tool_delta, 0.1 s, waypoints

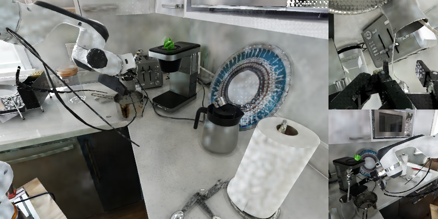R -193 319 906, 13 46 88, -86 -39 33, 45. Camera 548, -1 52 85, 100 3 0

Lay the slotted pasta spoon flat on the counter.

R488498509498497499499
